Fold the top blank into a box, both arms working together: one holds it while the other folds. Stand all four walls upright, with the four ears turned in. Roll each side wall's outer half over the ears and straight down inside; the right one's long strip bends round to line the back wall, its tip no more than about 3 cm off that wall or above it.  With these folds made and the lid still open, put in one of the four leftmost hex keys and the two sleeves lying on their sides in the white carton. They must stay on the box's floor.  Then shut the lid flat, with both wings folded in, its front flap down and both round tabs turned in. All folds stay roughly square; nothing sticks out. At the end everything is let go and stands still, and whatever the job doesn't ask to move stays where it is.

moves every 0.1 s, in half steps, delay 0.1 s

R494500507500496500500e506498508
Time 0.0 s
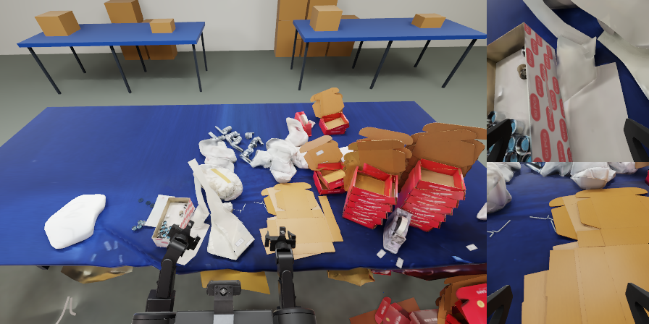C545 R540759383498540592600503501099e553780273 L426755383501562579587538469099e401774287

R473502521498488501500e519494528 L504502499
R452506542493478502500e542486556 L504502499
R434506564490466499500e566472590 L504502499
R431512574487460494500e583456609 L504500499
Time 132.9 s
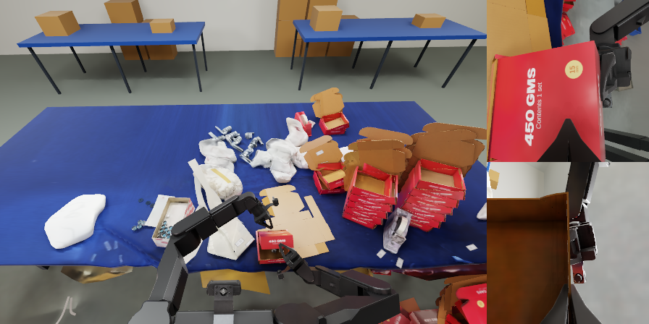C545 R537743360433454558503420440002e615715306 L530738376560569459503447416000e433708359

L498498508
hold
hold
hold
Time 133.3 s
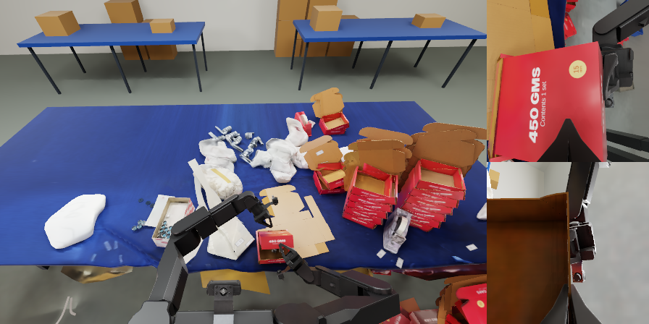C545 R537743360433454558503420441002e615715306 L530737377560569459504447415000e433708359

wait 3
R499498498500500500519 L501504496
R499498498500500500519 L503506490
R501498496500498500536 L504510485
R499496496502498501523 L504512480e493480504
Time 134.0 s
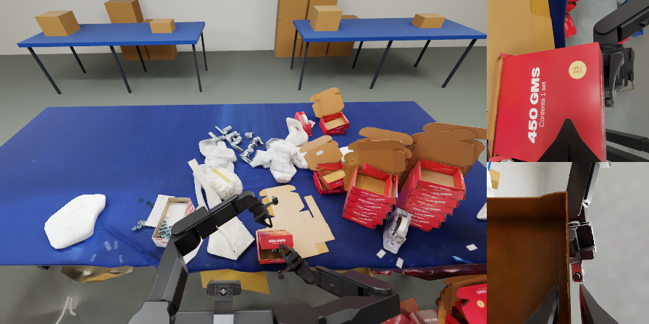C545 R538743360433455559503419441023e615715305 L530738377560569460505447416000e433707359

R502506478502500499514 L504512478e493476504
R506516458 L494512484505502504500
R513518450496498501500 L498504485
R513510456493498502500 L500508479
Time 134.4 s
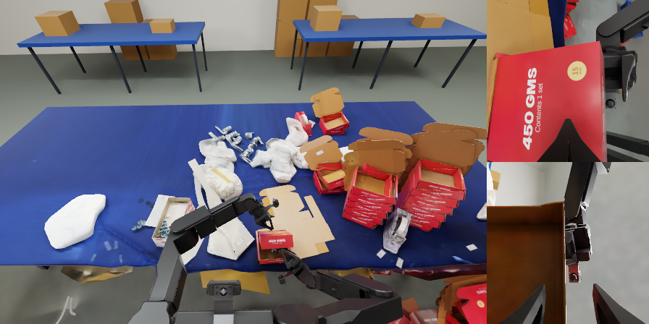C545 R539746354432455559502419441041e616715303 L531740375560569460506446416000e432705359

R520502466482494503500 L502512478e496494501
R526498468469490506500 L502512478e496490501
R533498472465488505500 L497522468508504502500
R531490478467488505500 L499522462515502500500
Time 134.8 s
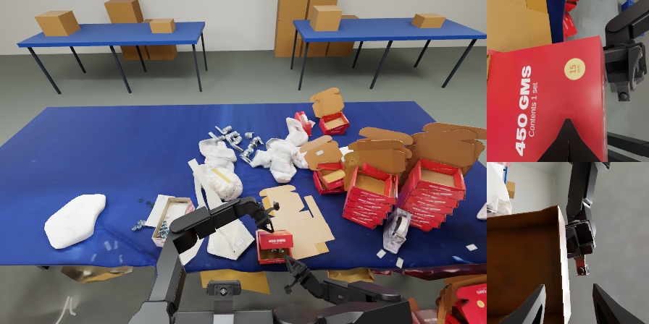C545 R544748347431464563507410457041e619711298 L531742373560570461506447415000e432704359

R528490481467488505500 L499532446518506501500
R528492475465486505500 L499536437518506501500
R528492475467488505500 L500542435521508500500
R530488475467490507500 L500548435525508501500
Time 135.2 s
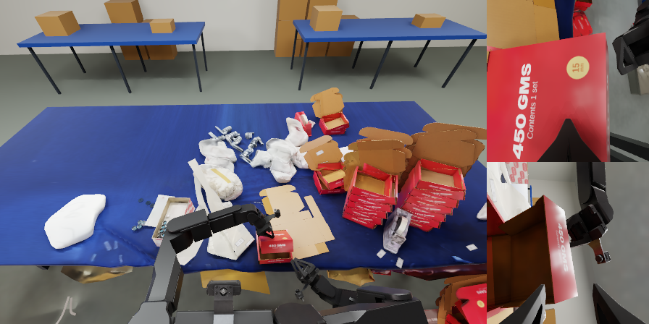C545 R552748344427479565513402483041e622701295 L532747368560576473508461408000e429704359

R526488476467488507500 L499554439525506501500
R526486476467488507500 L500554442525508501500e492538491
R526482481469488508500 L499558448523506500500e495544490
R528478483469488508500 L500560450521506500500
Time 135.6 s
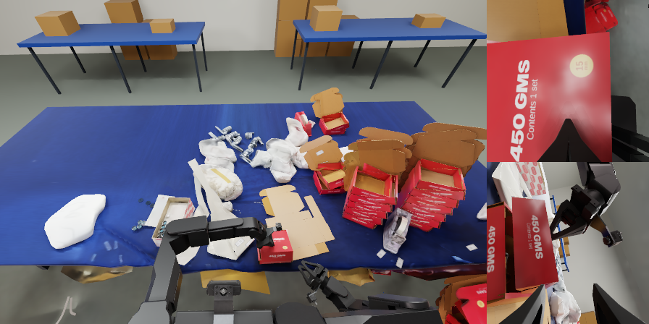C545 R559749339423493563518402511041e624691286 L532757362558581490508482402000e427708358

R530476490469496506500 L495552459518506501500
R532470499474502505500 L497540468513506500500
R529466502473506507500 L499532475509504498500
R529468506474508505500e493448452 L498532479506502500500
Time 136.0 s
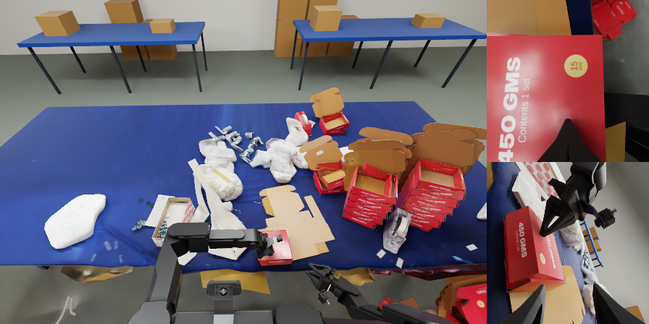C545 R566748336422508562521410539041e625681273 L532766359557582500507496400000e428712358

R531464507474508505500e490448455 L498530479506504500500
R529478502468508503500 L500530477506504500500
R532470505470510504500 L500518477e498526493
R532464511472508502500 L501514475e498524493
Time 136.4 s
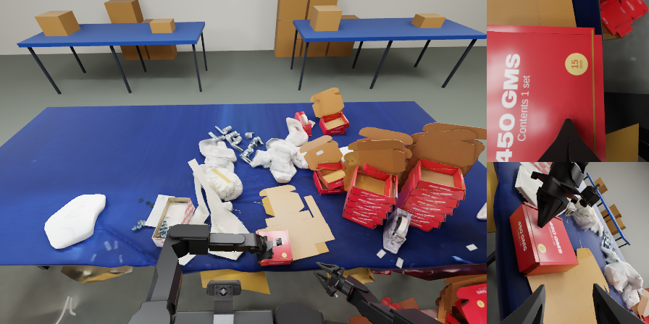C545 R574745335426522564528425559041e623671264 L532770359557582506507502400000e428714357

R533466514474508503500 L503510476494502498500
R537468515474510503500 L500510477
R527478514488506499500 L500510477
R517486513 L500510477
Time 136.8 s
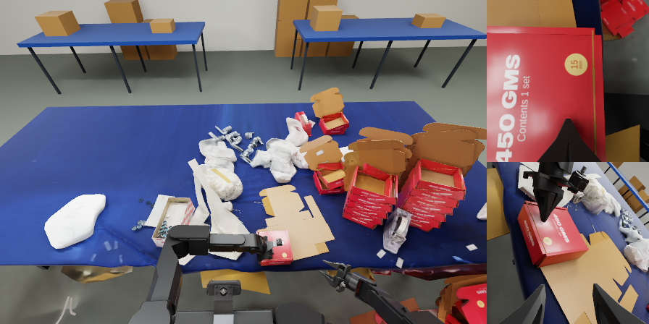C545 R579741336429534562535441573041e621665257 L532770359557582506507502400000e428715357

R502496507 L499510481
R500496506 L499510489
R500496506 L497508497
R500496506 L498506501
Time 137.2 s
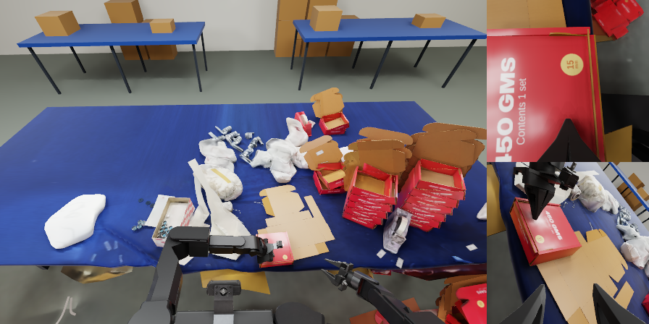C545 R580740336430534562535441572041e620664256 L533771356558581504506500400000e428717356

R500496506 L497504503
R501498504 L497504503
R501498502 L498504501
L498504501
